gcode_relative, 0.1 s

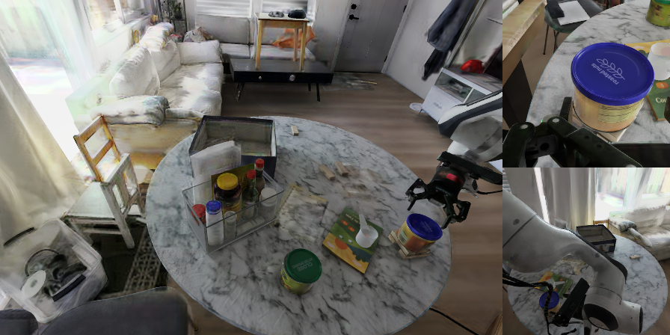R 401 -244 87, -13 89 -44, 99 16 3, 88. Camera 380 449 609, 58 -51 -63, -62 -78 6

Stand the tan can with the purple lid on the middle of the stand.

G91 G1 X1.4 Y-8.3 Z9.2 A0.0 B0.0 C0.0 S88.4
